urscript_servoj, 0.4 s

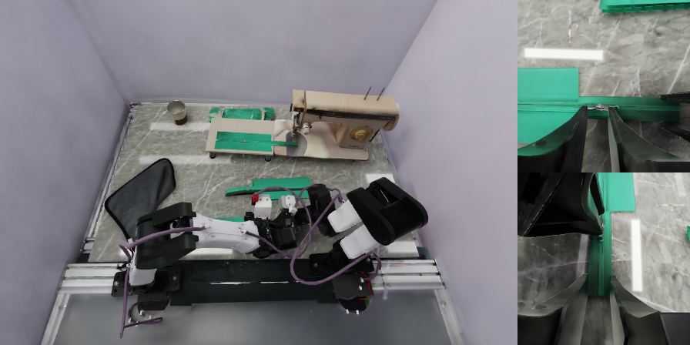R joints 19 88 4 42 -63 -37, 145 -107 23, 2 95 -31, 100 -3 -1, 24. L joints -83 116 71 -43 -49 -77, 145 -36 25, 75 5 -66, -3 -99 -11, 24. Camera -134 -8 861, 51 -7 -86, -9 -100 2
servoj([0.3382, 1.5416, 0.0657, 0.7291, -1.0934, -0.6465]) # right
rq_move(184) # right
servoj([-1.4438, 2.0246, 1.2430, -0.7468, -0.8479, -1.3425]) # left
rq_move(185) # left

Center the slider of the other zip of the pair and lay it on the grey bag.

rq_move(255) # right
servoj([-1.4414, 2.0297, 1.2434, -0.7360, -0.8395, -1.3443]) # left
